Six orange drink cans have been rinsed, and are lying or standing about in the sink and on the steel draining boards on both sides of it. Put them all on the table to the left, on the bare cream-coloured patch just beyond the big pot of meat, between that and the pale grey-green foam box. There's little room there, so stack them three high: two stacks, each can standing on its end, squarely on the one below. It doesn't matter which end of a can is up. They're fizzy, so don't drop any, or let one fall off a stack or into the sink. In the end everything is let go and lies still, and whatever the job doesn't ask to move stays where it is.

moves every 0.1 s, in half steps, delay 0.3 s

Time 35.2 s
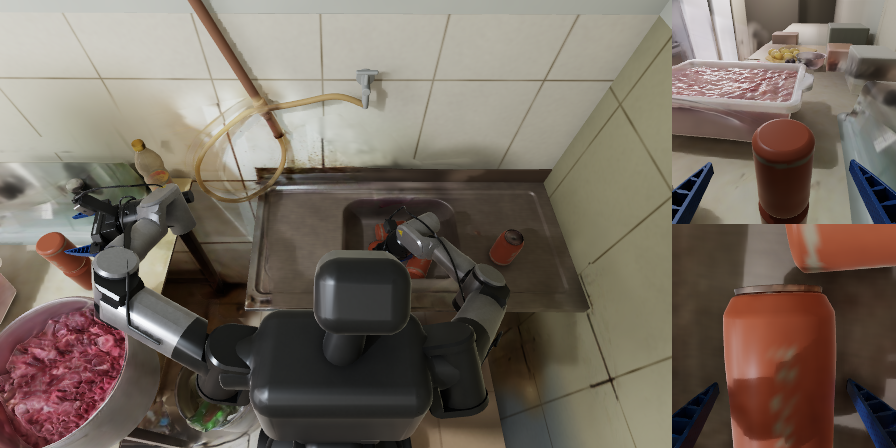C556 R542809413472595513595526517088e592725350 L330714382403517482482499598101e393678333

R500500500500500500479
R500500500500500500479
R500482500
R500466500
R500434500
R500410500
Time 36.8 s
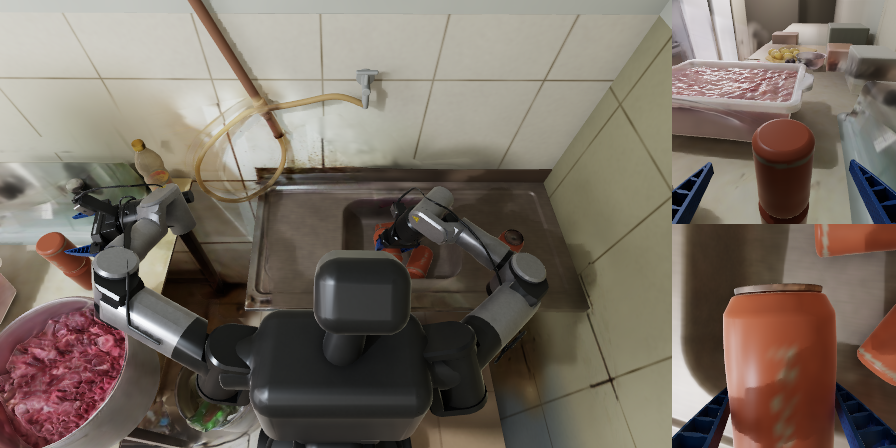C556 R544768402472595512595526517073e607704348 L330714382403517482482499598101e393678333

R500496504
R500496504
R500496504
R500496502
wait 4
R496500500e498502500
R490498499500496504490e496504502
R480498499498490508490e492508506
R470498498495486512490e488512507
R460494498495484516490e483516509
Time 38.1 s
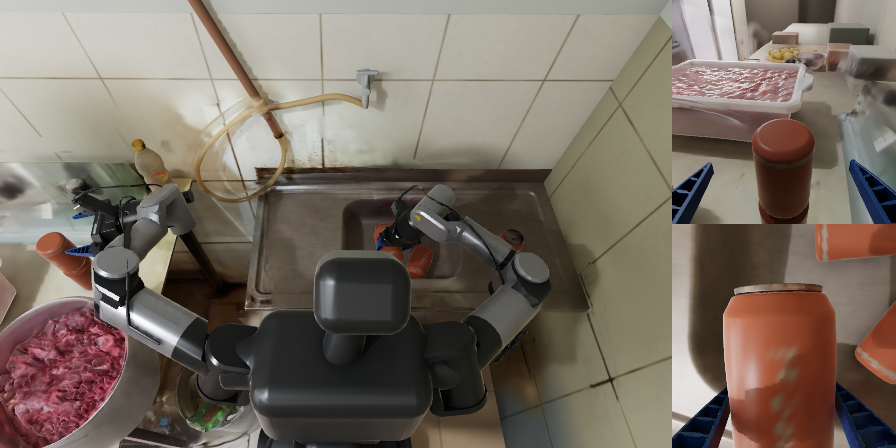C556 R543767403471595512595526518073e607704348 L330714382403517482482499598101e393678333

R452490495495480520490e481518511
R446488495495476522490e477522513
R438484495497474526490e473524513
R432476496498474532490e473526513
R428470496500474538490e471528510
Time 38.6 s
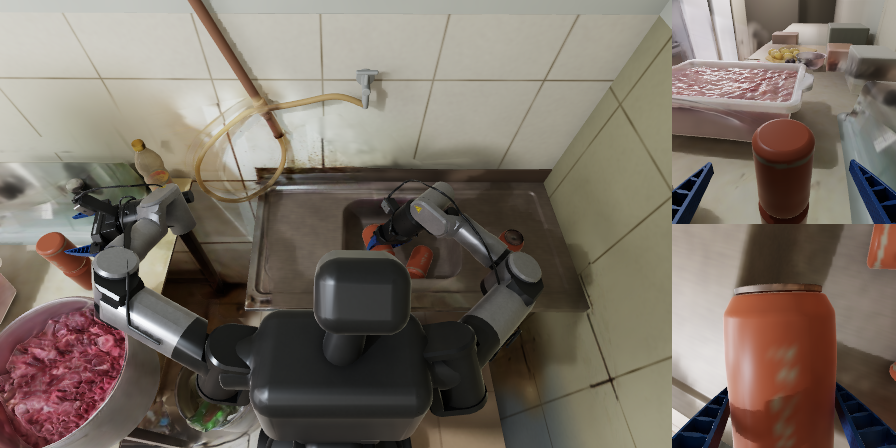C556 R534765402458591504587539532073e604706350 L330714382403517482482499598101e393678333

R426466498502474540490e467530510
R424460498504474544490e463530512
R426452500506474546490e461530510
R430448502509478551490e461530510
R434442504511482553490e462530506
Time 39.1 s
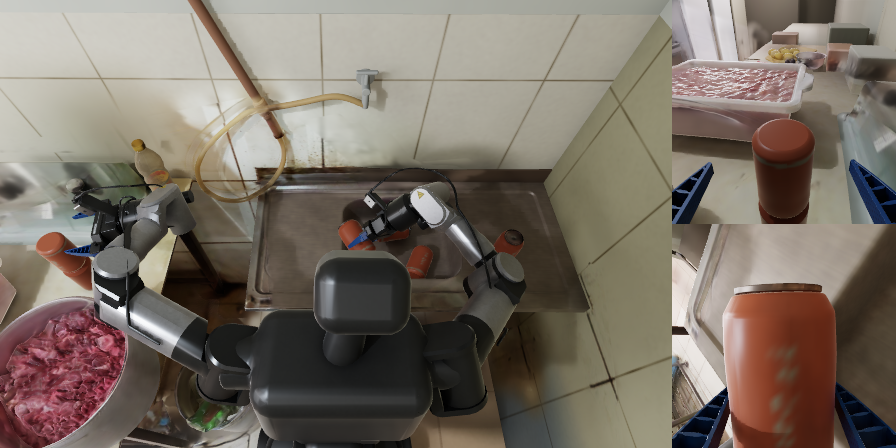C556 R514756401430570490556563554073e595714354 L330714382403517482482499598101e393678333

R441442509511484553490e460530506
R445438511513488553490e458528506
R453438516515494553490e460528502
R461440518515498553490e462526500
R471446518513502549490e464524500
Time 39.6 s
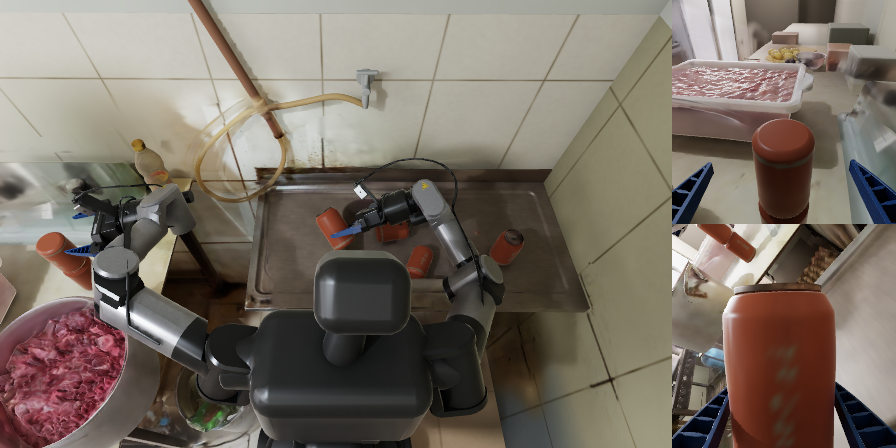C556 R500743403409538483517571568073e586720356 L330714382403517482482499598101e393678333

R477450519514504545490e464522498
R483456521514508543490e466520498
R489462521512510539490e470516498
R493470520508510532490e472514499
R497474518506508528490e474510499
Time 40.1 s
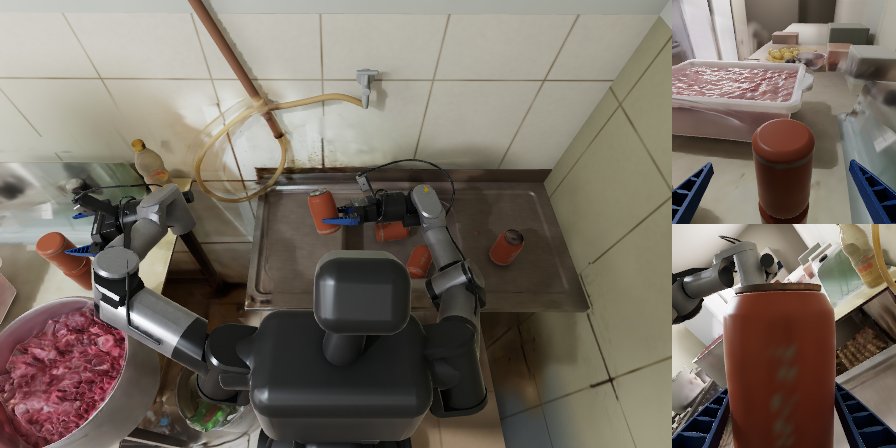C556 R492728409401499486488560579073e577725356 L330714382403517482482499598101e393678333

R499480514505508522490e478508499
R499486510503506516490e486508497
R498490504501504510490e492504498
R498496500e496502500
R498498496
